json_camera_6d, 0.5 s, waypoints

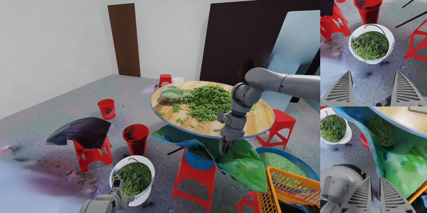R 338 238 680, 1 87 50, 96 -14 23, 23. L -218 540 762, -3 50 87, 100 3 2, 118. Base. Camera 624, -1 -87 -50
{"right": {"position": [0.338, 0.238, 0.680], "rotation": [-0.272, -0.480, 0.834, 0.962, -0.142, 0.232], "gripper": 0.023}, "left": {"position": [-0.218, 0.540, 0.762], "rotation": [0.014, -0.866, 0.500, 0.999, 0.028, 0.021], "gripper": 0.118}, "base": [0.000, 0.000, 0.000]}

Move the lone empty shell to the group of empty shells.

{"right": {"position": [0.338, 0.238, 0.680], "rotation": [-0.271, -0.481, 0.834, 0.963, -0.141, 0.232], "gripper": 0.023}, "left": {"position": [-0.218, 0.540, 0.762], "rotation": [0.014, -0.866, 0.501, 0.999, 0.028, 0.021], "gripper": 0.118}, "base": [0.022, -0.012, 0.039]}
